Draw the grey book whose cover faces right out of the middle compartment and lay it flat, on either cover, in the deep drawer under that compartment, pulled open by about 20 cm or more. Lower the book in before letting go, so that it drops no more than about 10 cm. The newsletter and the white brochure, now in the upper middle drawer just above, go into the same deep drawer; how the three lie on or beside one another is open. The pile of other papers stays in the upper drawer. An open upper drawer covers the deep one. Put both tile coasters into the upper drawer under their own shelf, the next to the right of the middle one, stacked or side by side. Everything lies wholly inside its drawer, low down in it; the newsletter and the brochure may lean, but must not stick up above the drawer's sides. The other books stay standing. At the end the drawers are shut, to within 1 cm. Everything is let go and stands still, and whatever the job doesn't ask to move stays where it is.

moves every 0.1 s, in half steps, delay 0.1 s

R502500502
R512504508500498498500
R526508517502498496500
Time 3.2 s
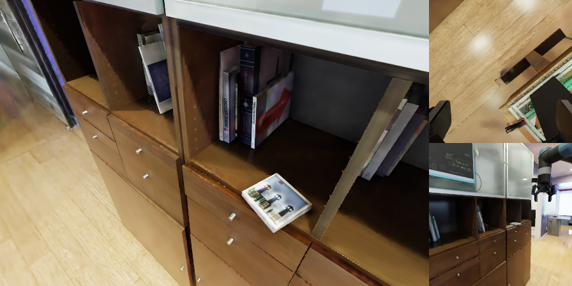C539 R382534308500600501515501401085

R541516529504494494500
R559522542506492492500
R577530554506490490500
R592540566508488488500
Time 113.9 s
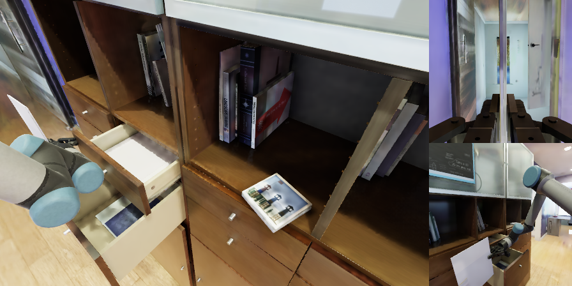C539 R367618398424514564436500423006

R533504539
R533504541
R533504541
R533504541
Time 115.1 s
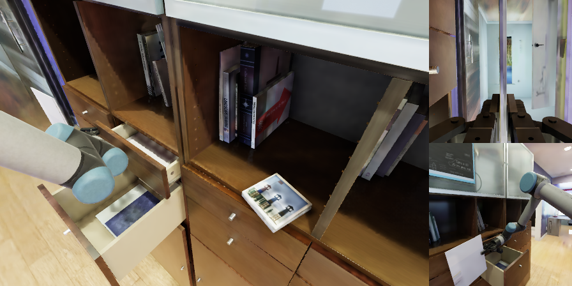C539 R378618411424514564436500423006

R529504535
R527504533
R525504531
R521504527
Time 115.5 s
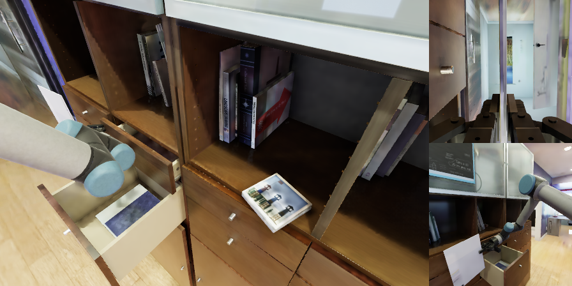C539 R382618415424514564436500423006

R519504525
R517504520
R516506518
R512506514
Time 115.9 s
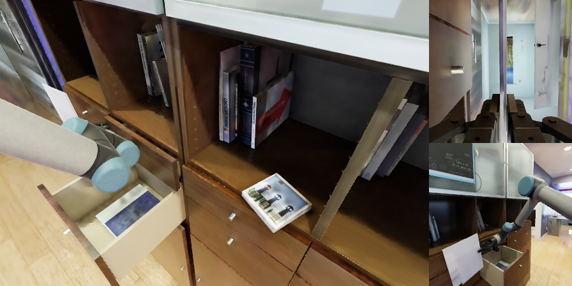C539 R384618418424514564436500423006

R510506512
R508504508
R506504506
R500494502
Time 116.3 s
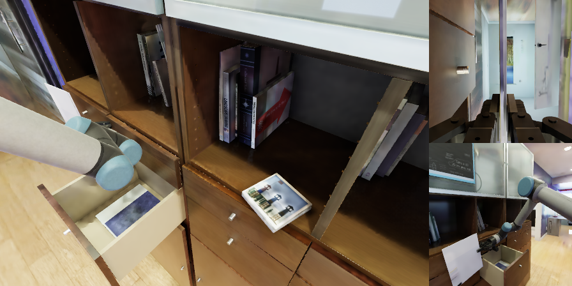C539 R385618419424514564436500423006

R494482498
R488472494
R486462494
R484458492
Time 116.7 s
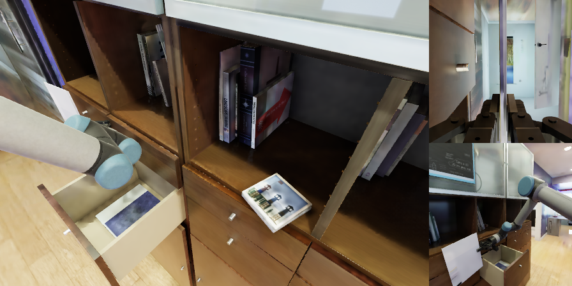C539 R384616419424514564436500423006

R486462494
R484460492
R484460492
R484456492
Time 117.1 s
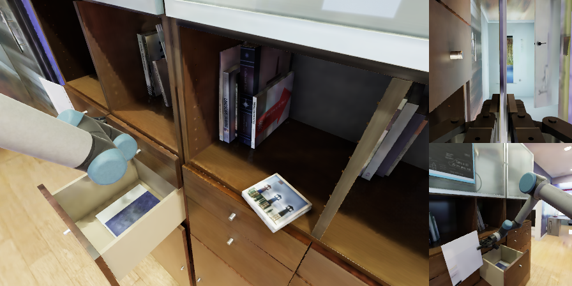C539 R382611418424514564436500423006

R482454492
R482454492
R484460492
R488470494
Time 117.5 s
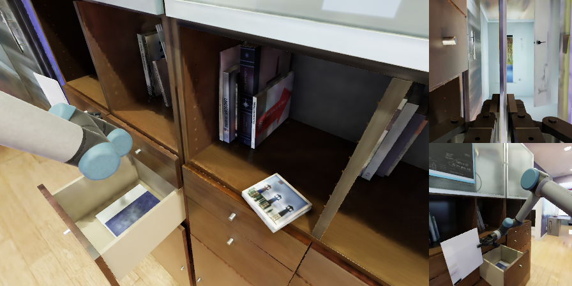C539 R380606417424514564436500423006

R494480496
R496488498
R498494500
hold
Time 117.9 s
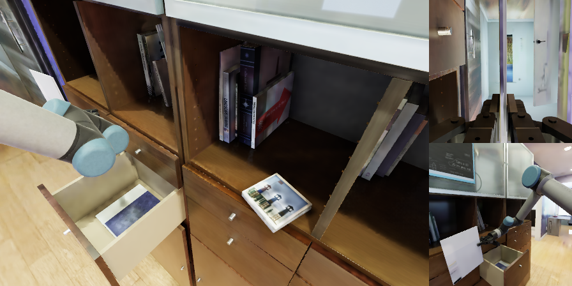C539 R380604417424514564436500423006

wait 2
R508498496500500498494
R525494481504498490494
R551488457511496478494
R584480426517494464494
R615472393523490451494
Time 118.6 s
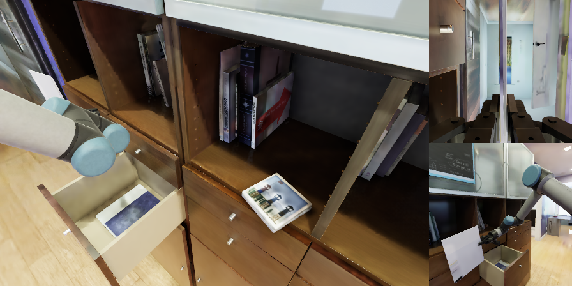C539 R383602414424516563437505423006

R638466360528486441494
R654462330530482433494
R661458306530480427494
R624468343523484443494
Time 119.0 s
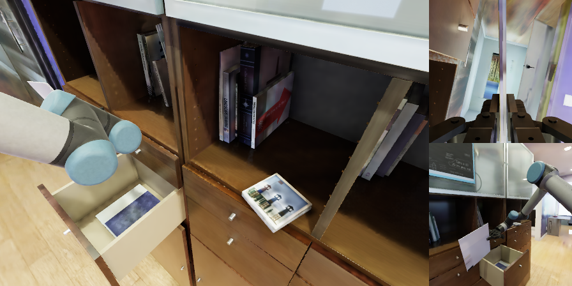C539 R399598397426528561446530421006

R620468331523480443494
R615466321521478443494
R613464305522474441494
R607464297519472442494
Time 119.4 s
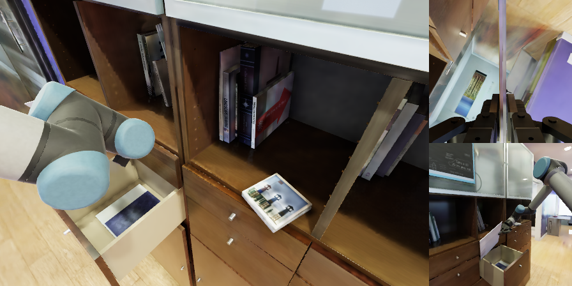C539 R414594377430540559463549421006

R593466308517474448494
R574472332513476456494
R553478373509482468494
R534486415507488480494
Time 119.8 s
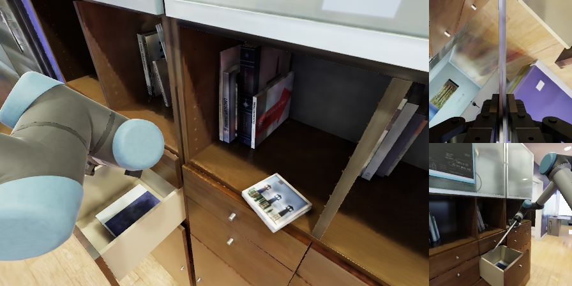C539 R424590355433551554483560422006

R519492448502492488494
R511496472502496494494
R504500484
R502500490
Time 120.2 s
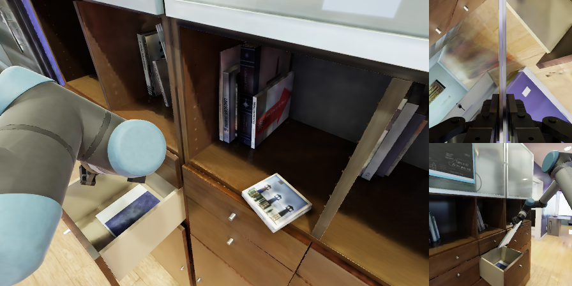C539 R427589349434553553488562423006

R502502494
R502502496
hold
hold
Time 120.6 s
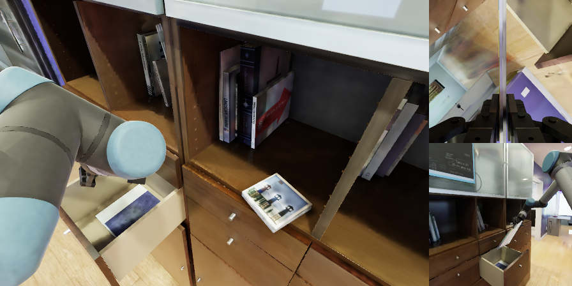C539 R427589348434553553488563423006

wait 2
R502512502
R504524504500500502494
R504536506
R506542508
R508546510500502504494
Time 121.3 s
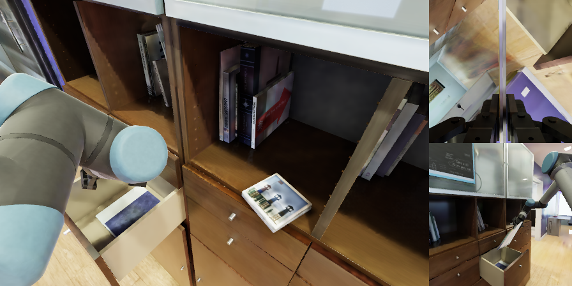C539 R427592348434553553488562423006

R508548512
R508548512
R506540512
R506540512
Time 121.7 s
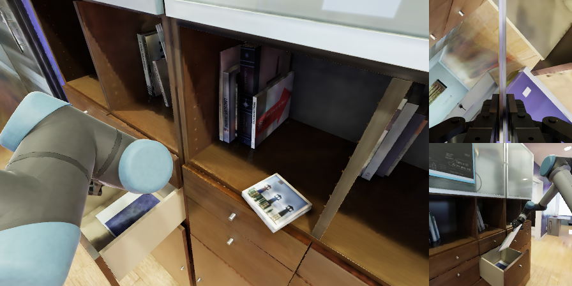C539 R428597349433552554486562423006

R508540512
R508544512502500502494
R508546512
R508548512
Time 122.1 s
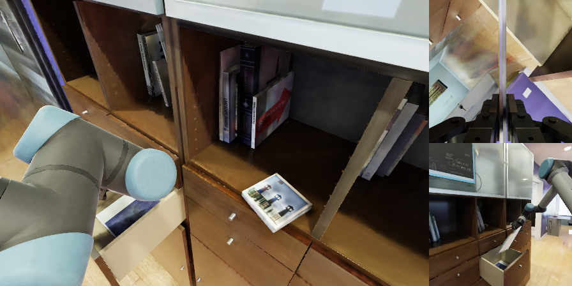C539 R429602350433551554486562423006

R508548512502500502494
R508550514
R508544512500500502494
R508544514
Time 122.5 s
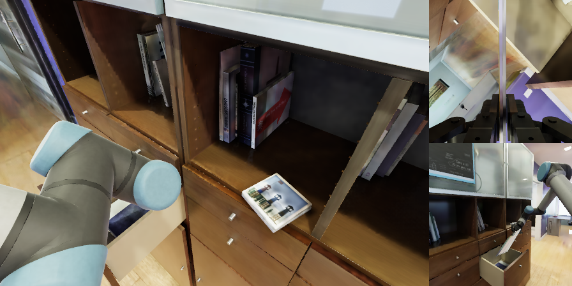C539 R429608351433551554485562423006

R508544514
R508546514502500502494
R508548514
R508548514
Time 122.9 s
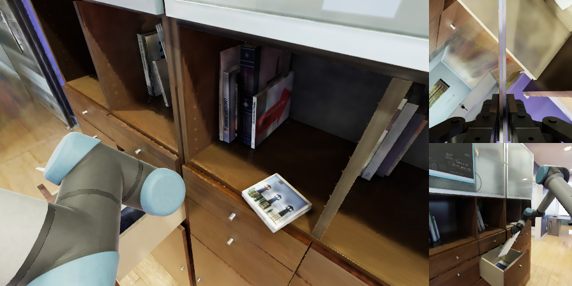C539 R430613352432550554484562423006

R510550516
R508542514
R510540516504496496494
R512540518504494492494
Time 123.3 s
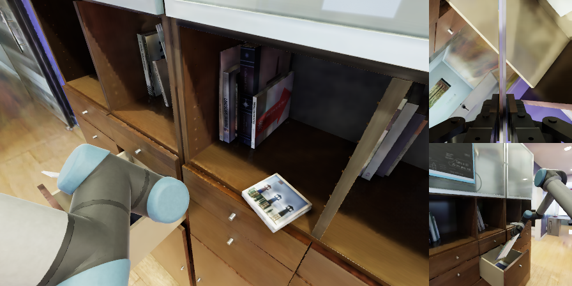C539 R431618353432549555484563424006

R513540522506492490494
R515542524506492486494
R513538522506492488494
R509540522504490484494
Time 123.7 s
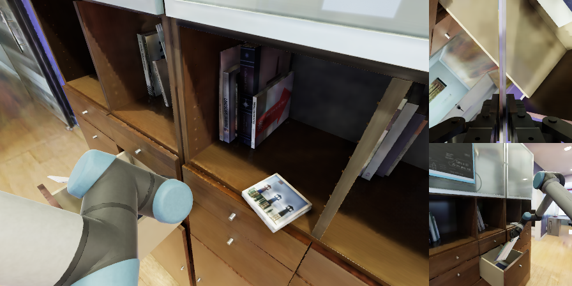C539 R433623355433551554489565425006

R507542520503490480494
R505546520499488476494
R504536516499492480494
R500538516497490480494
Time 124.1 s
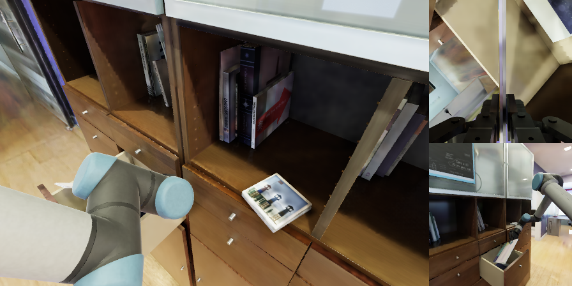C539 R434627357435556552497566425006

R498540516497490478494
R496546516497490476494
R494544514497490478494
R492544516499490478494
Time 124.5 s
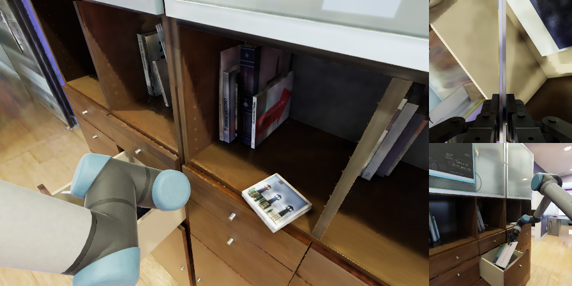C539 R434632359439563549506565424006

R488546518499488478494
R486546518501486478494
R486540518502488482494
R482540518504486484494
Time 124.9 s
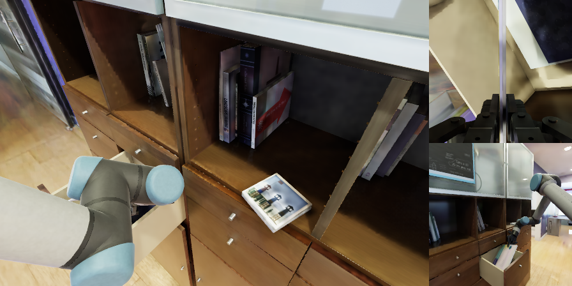C539 R434637361443568546516564425006

R479540519508484484494
R475540521510482486494
R475538519510482486494
R473538521512482488494
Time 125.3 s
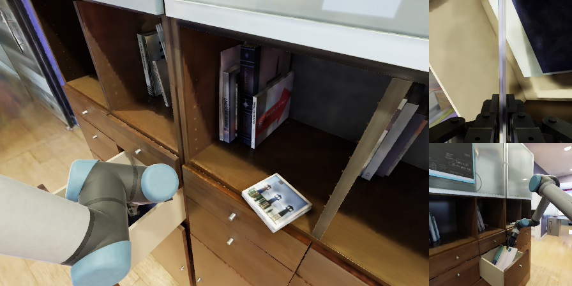C539 R432641363444570544525565428006

R473540521514480488494
R471540521514480488494
R473534519514482490494
R473534519514482490494
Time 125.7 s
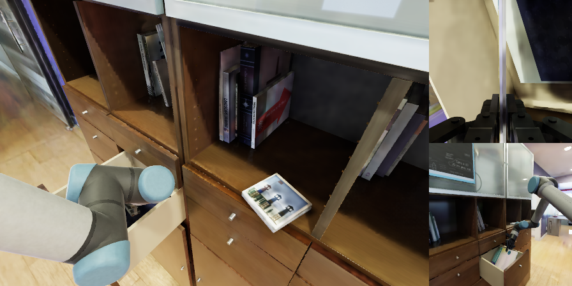C539 R429645365444571544533567434006

R473536519514482490494
R471538519516480488494
R471540519516480488494
R471542519518478488494
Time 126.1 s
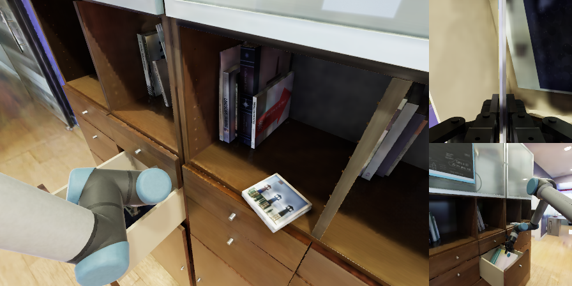C539 R427649367444570544541570441006

R471542519518478488494
R471544519518476488494
R476538517516480490494
R475532519512484492516
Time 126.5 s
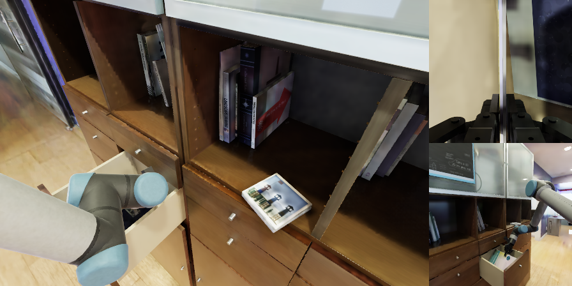C539 R424654368444570544549571451006

R477528521508490494516
R479518519504494496533
R484512518500498496533
R488510514496498494540
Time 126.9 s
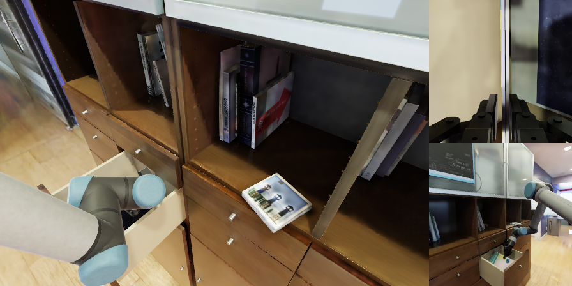C539 R421657370444570544553572455022

R488510510494500492534
R490518508490500488540
R490524508488500484534
R494532506484500482539
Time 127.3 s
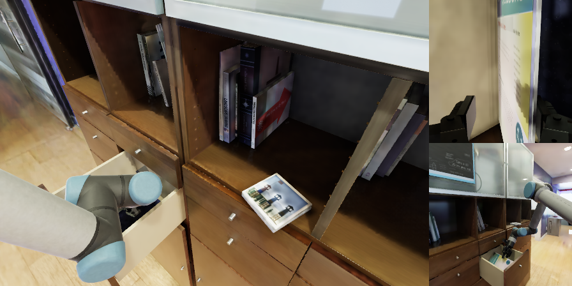C539 R420658371446573542556568453054

R496540504483500478531
R498540502483498480521
R500542498483498480513
R504544496483498480505
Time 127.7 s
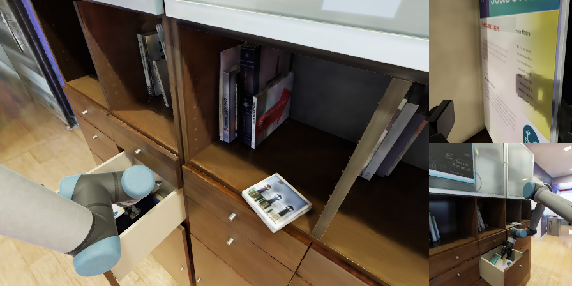C539 R421662371453580537561560448085

R506548492481500477500
R504540494484500482500
R506540492484500482500
R506542492484500482500
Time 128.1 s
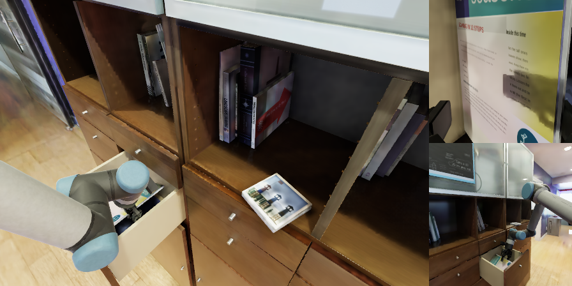C539 R422667370460586531566550444085

R508544490483500480500
R506540492484500484500
R506542490484500482500
R508542490484500482500
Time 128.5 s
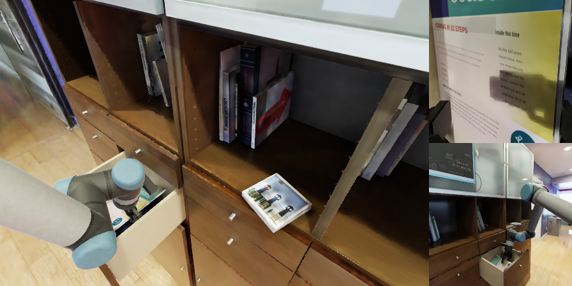C539 R423672369467591525570541441085

R510542490484500482500
R514542488485500480500
R516538488485498480500
R518534488484498482500
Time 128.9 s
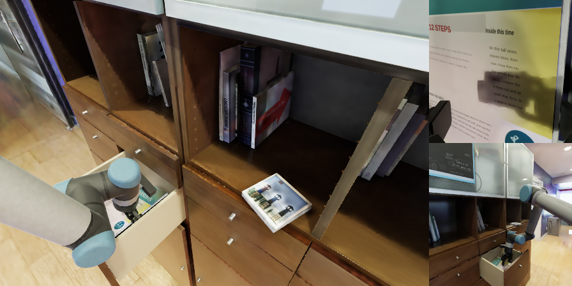C539 R425677367474595519572532439085

R516530488486498484500
R516520488488500486460
R518514488488500486460
R518508488490500488460
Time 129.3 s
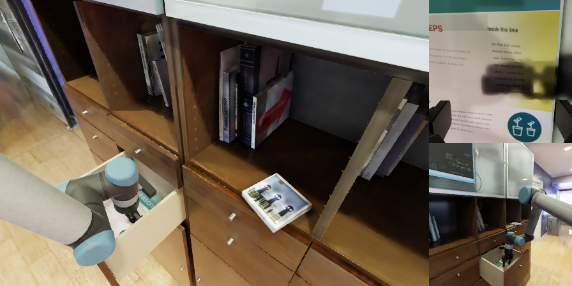C539 R427679365481597513574523437085

R514504490492500490490
R508490496494500492461
R502478500496500496475
R498466504498500498490
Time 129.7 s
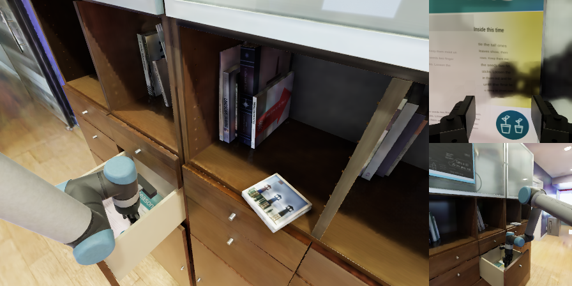C539 R429679364484598510575518437045

R496458508500500498491
R496462508
R496470506
R496480506
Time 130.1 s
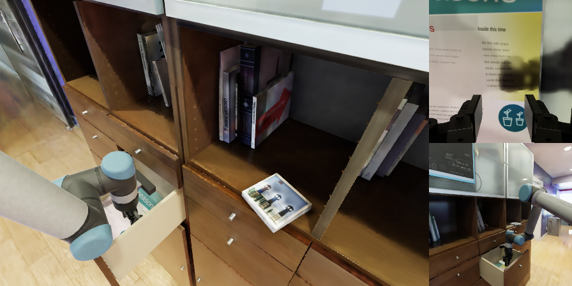C539 R429675364485598510575518436036

R496488504
R498492504
R498494504
R498496504
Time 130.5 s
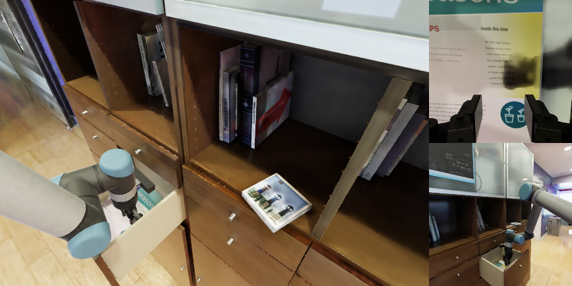C539 R429674364485598510575518436036

R498498504
hold
hold
hold
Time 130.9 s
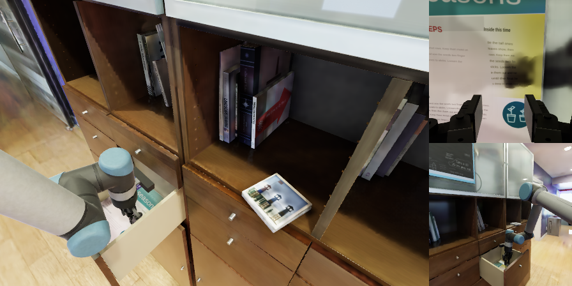C539 R428674364485598510575517437036

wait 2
R498490496
R488462490500500496500
R471422477500500492500
R449376461502500486500
R425336442503500480500
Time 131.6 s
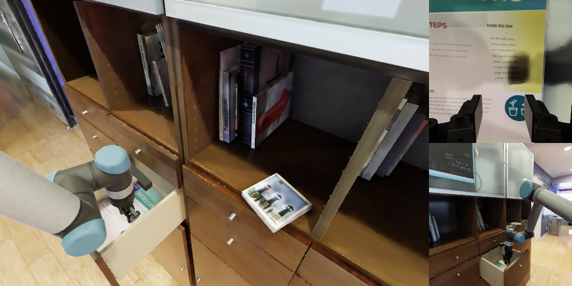C539 R426668363487599510576516437036

R400310421503500476500
R376296403503500472500
R398342419503500478500
R386348411503502478500
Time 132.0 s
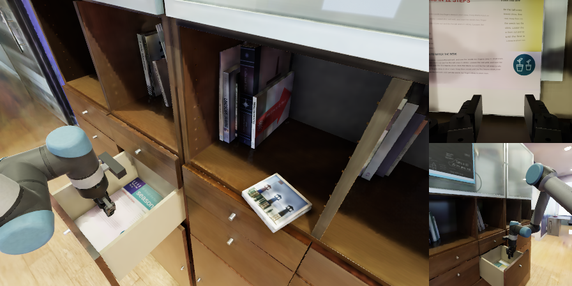C539 R414645354497599511577509437036

R382360407505502478500
R377370401505502478500
R382386405505502480500
R404414423502502484500
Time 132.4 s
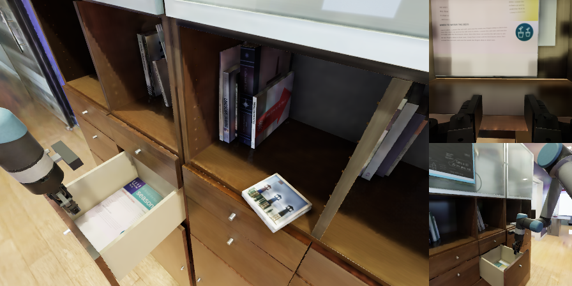C539 R401629343506599512577503436036

R433444446502502488500
R461468469500500494500
R480484483
R490494492
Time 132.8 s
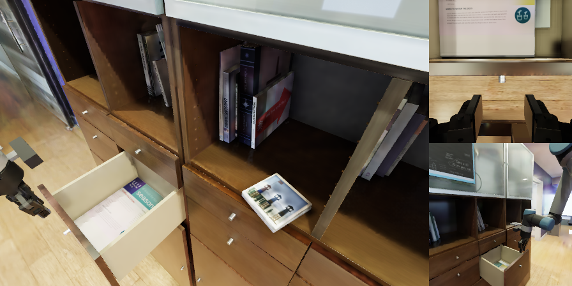C539 R393622337510599513577500436036

R496498496
hold
hold
hold
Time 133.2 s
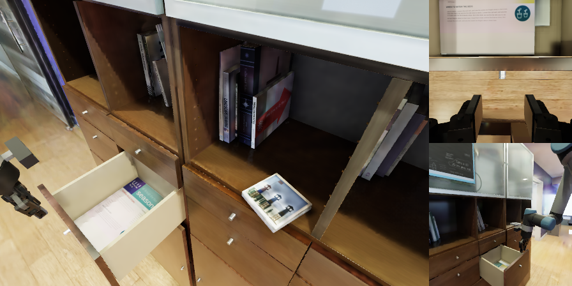C539 R392622336511599513577500436036

R498512498
R498524498502500498500
R498536498
R498544496
R496548496
R496550496
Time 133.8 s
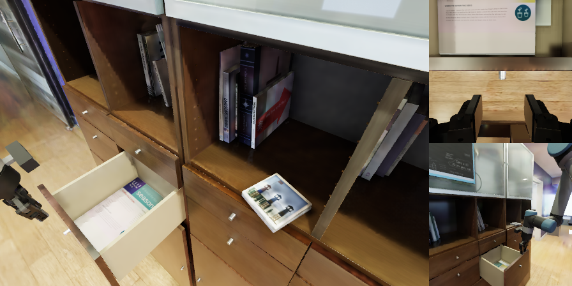C539 R392626336511598514577500436036

R496552494
R496552494502502500500
R498552494
R498552496
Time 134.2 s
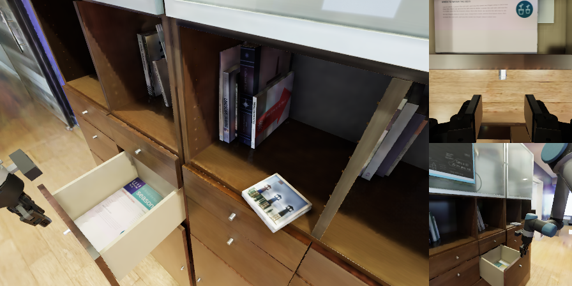C539 R391631335512598514577500436036

R498552496502502498500
R498552496
R498554496
R498554496502500498500
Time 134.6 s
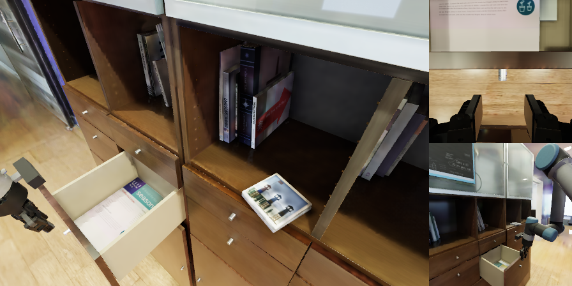C539 R391637335513598515577500436036

R498554494
R498548496
R508538506504500498500
R518528516506500496500
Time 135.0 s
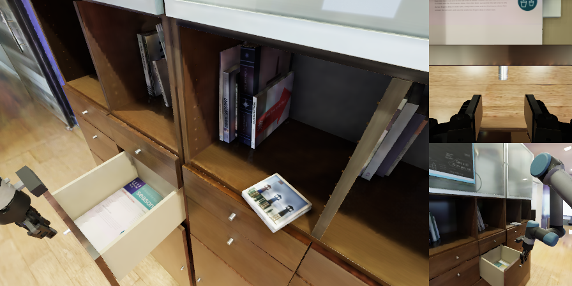C539 R390643335513598515577500436036

R525520527508502494500
R531516533510502494500
R535514537510502492500
R535512539510500492500
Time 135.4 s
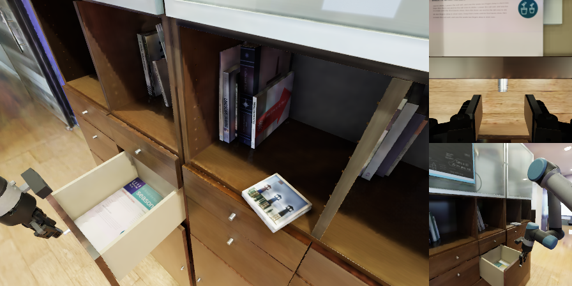C539 R393645337515597519577500436036

R533512539510500492500
R533510539510500492500
R533506541510500492500
R535506541510500492500
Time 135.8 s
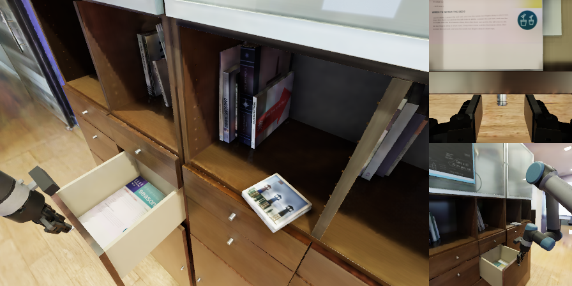C539 R397646342519596522577500436036

R535504543510500492500
R535504543508500492500
R535504543508500492500
R535502543508500494500
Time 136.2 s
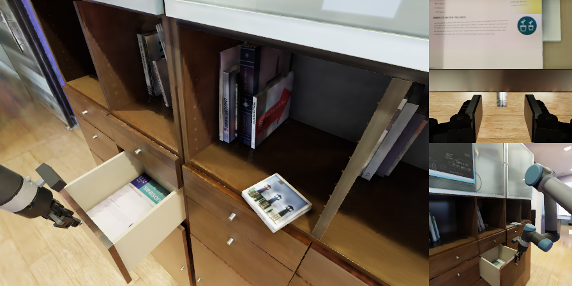C539 R401646346522594526577500436036

R535502543510500494500
R535502543510500494500
R535502543510500492500
R535502543510502492500
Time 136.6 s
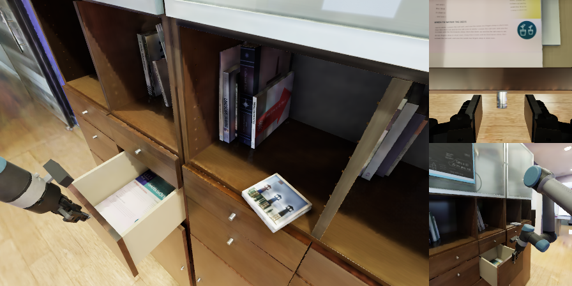C539 R405647351524593529577500436036

R535502543510502492500
R535502543510500492500
R535502543510500492500
R535502543510500492500
